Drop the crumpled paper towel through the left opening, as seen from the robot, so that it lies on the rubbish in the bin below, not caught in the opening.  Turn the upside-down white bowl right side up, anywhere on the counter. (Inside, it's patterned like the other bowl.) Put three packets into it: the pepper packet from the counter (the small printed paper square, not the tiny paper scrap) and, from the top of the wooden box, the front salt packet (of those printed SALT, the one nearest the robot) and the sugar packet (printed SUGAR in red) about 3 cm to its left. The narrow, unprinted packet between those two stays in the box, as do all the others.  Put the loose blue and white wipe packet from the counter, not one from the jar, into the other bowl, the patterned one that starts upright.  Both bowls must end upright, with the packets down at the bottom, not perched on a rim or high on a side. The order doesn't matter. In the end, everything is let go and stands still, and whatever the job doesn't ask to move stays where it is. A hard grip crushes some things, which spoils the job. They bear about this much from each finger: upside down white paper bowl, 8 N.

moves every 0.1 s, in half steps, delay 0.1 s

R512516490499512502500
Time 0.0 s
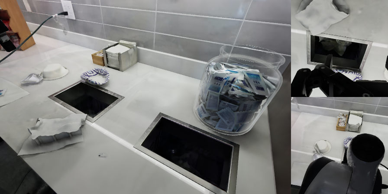C537 R406537345514598516409507540088e322467241

R526534480497526505500
R541552470498538507500
R554564464496546509500
R560570463496552509500
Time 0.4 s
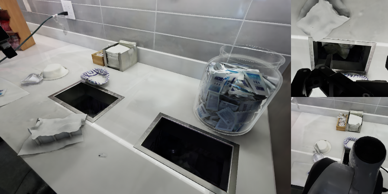C537 R409541342513598514414505550088e321466243

R562570462495554512500
R563570464495554512500
R561570465495554512500
R561570465495554512500
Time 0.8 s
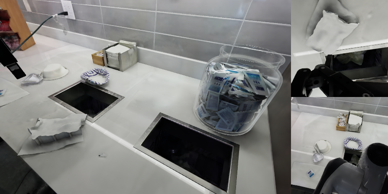C537 R416551337511599509429501570088e322461251

R561570465494554510500
R561570465494554510500
R561568465494552510500
R547550475496538509500
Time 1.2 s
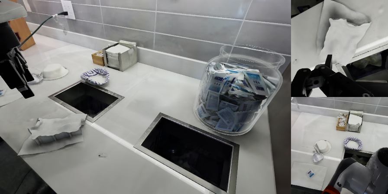C537 R424561331507600504449500586088e328456261

R544544478498534507500
R543536482498532507500
R541532484498532507500
R537526485498528507500
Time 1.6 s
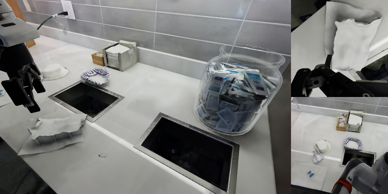C537 R428568327504600502464500593088e334453268

R534522488499524504500
R531520491499520504500
R528516494501518504500
R524516496501518504500
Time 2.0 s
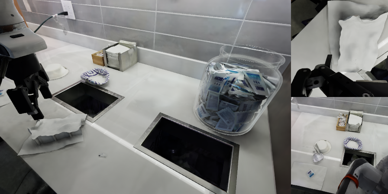C537 R431572325502600500473501596088e339451272

R524514496501518504500
R523514494501516504500
R522512496501514502500
R518508497501512502500
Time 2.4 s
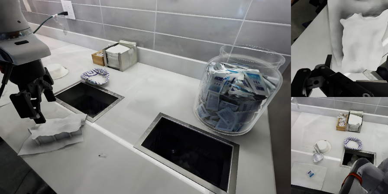C537 R433574324501600500479501598088e341450274

R515504500501508502500
R513500501501506502500
R513498503
R511498501
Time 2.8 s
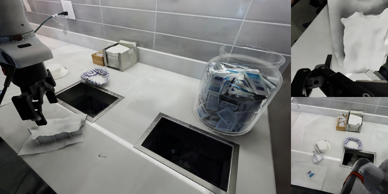C537 R434575324500600499481501598088e343450275

R509498502
R506500500
hold
hold
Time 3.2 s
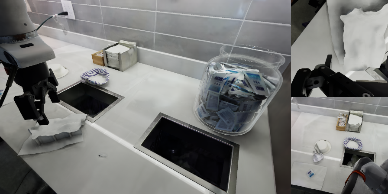C537 R435575324500600500483500599088e344450275

hold
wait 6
R500528500
R506558500500498500500
R507558502
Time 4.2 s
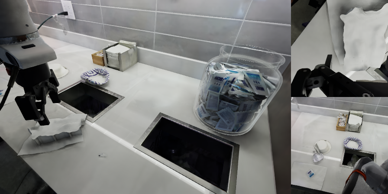C537 R436576324500600500483500599088e345450276

R507576502
R504580501
R504580501
R502562501
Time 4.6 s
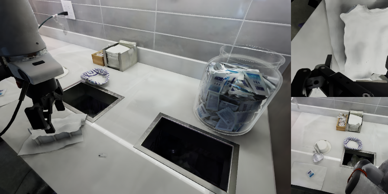C537 R436585324499600499484501599088e352449281

R502554501
R502546501503496497500
R501540502503496497500
R501536502503494497500
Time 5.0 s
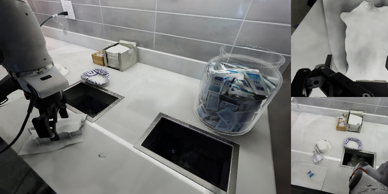C537 R437592324499600499484501599088e359450285

R499526502503494497500
R499518502503494497500
R499506502503494497485
R497498503503496497485
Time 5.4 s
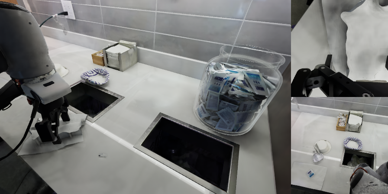C537 R437596324499600499484501599087e361450287

R497492503503496497472
R497490503502496499482
R494488502502496499470
R494486502502496499478
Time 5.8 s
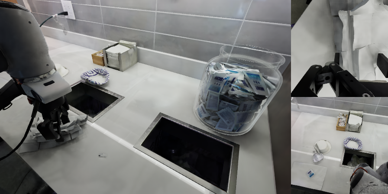C537 R438595324500600499484501599060e361450286

R489488499502496499473
R487490497501496502482
R487492497501496502460
R487494497501496502464
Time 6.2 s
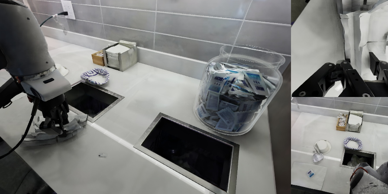C537 R438594324500600500484500599036e360450286

R487494497501496502465
R489494497500496500465
R489494499
R489494499
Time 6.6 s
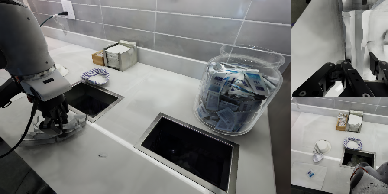C537 R438594324500600500484500599035e360450286

R489496499
R491496498
R495498497
hold
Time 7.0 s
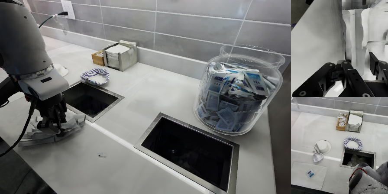C537 R437593324500600500483500599034e359450285

hold
hold
R504500499
R504502499
